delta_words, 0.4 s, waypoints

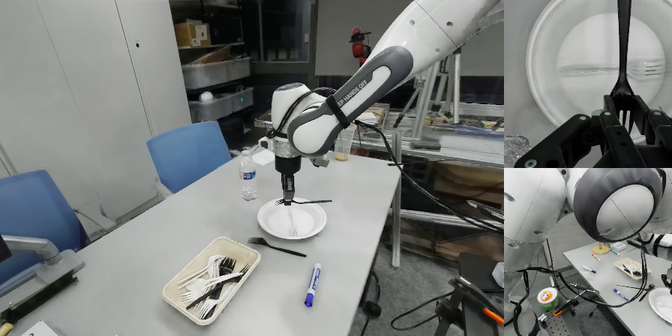R 82 436 644, 0 100 8, -2 8 -100, 24. Camera 535, -3 44 90, 100 7 0

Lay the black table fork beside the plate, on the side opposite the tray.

R right 40 down 16 away 157 tipnear 4 cw 22 tipleft 1 close 24
